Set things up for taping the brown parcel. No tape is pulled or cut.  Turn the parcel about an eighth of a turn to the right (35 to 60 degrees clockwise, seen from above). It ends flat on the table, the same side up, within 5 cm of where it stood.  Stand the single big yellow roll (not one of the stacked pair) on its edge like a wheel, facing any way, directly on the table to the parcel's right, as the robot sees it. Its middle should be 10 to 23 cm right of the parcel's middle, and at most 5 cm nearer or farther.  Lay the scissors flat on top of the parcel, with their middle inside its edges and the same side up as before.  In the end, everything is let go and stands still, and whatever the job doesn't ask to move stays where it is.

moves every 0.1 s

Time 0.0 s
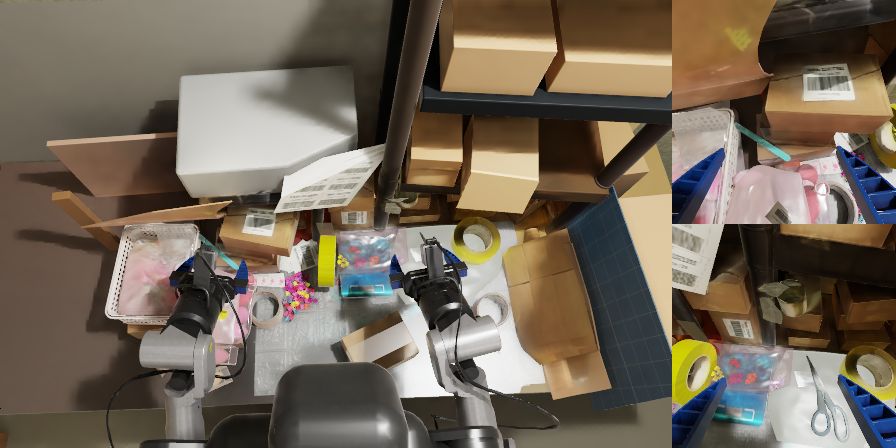C568 R545780346488559580598497517102e568773239 L431782343508558581599503489102e425779234

R505510502496499499494
R510519504492498499494
R516527507490498498485e530487516
R519530509489497497488e534483518
R519530508488496496494
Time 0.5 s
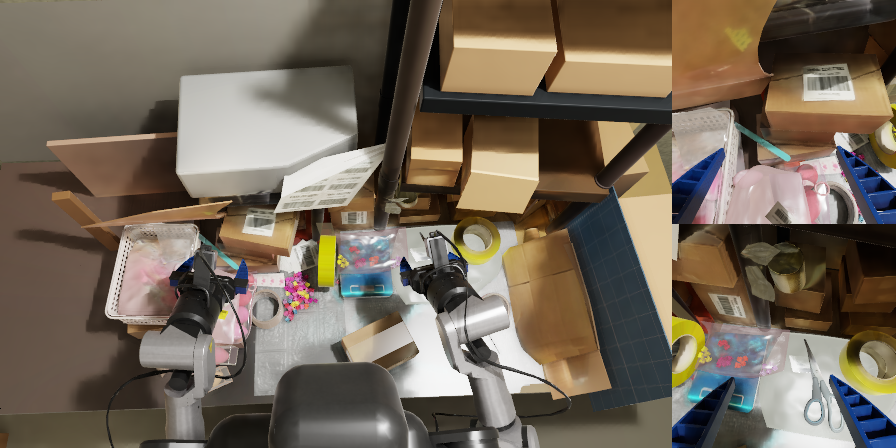C568 R550792349486571569597498522086e577769245 L431782343508558581599503489102e425779234

R518529508488497497488
R518530508488497497488e522482522
R519531508488497497493e524479523
R521532508488497496487
R519532508487497497488
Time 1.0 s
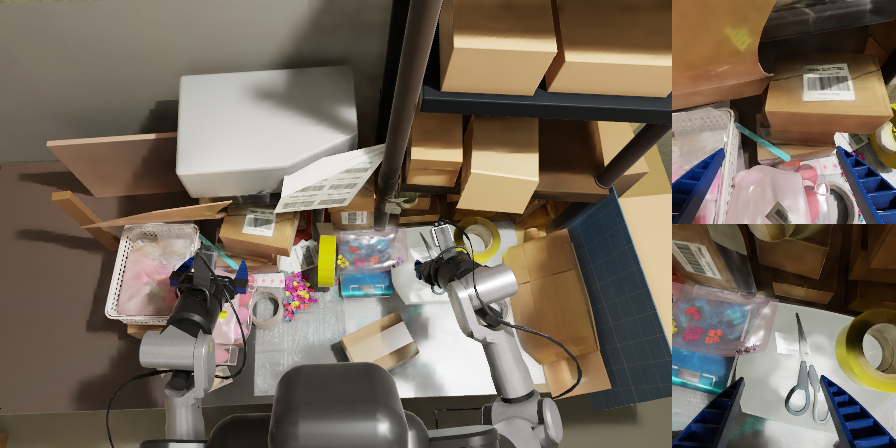C568 R558808353486585551596498529066e585761256 L431782343508558581599503489102e425779234

R517531508487497497493e510481528
R511517506493499498500e512482518
R512515505494499498489
R511518504493498498489
R512518505493498498494
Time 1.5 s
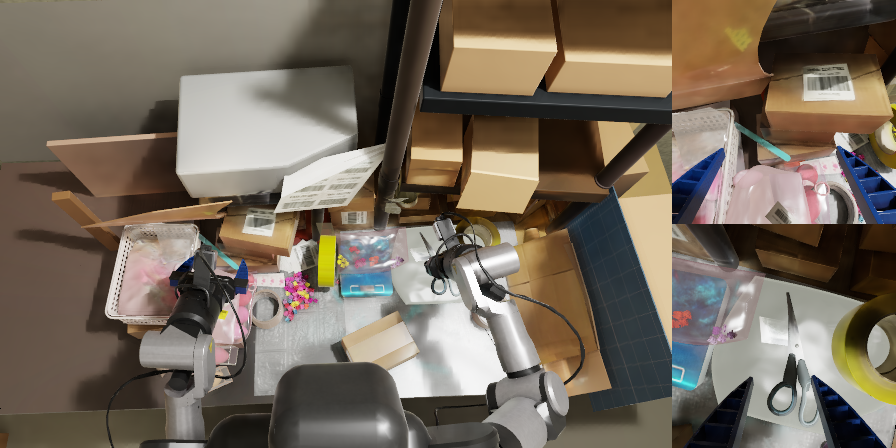C568 R564818355488592538594499533053e586755266 L431782343508558581599503489102e425779234

R508515504494499499500e503487517
R506512503495499499500e504486515
R508507502497499498500
R505506502498500499495
R504506502497500499495
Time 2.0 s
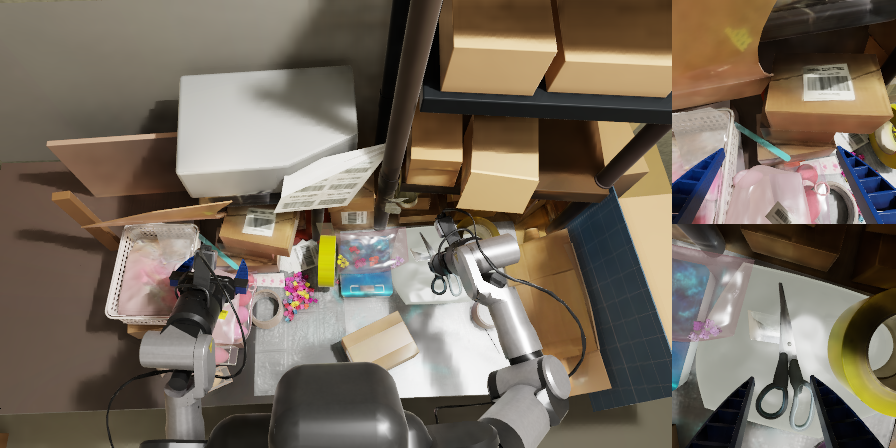C568 R567823357489594532594499534050e586751272 L431782343508558581599503489102e425779234

R503506502e501492509
R501506501498499500500e502491508
R506506501497499499500
R505505501
R502503501
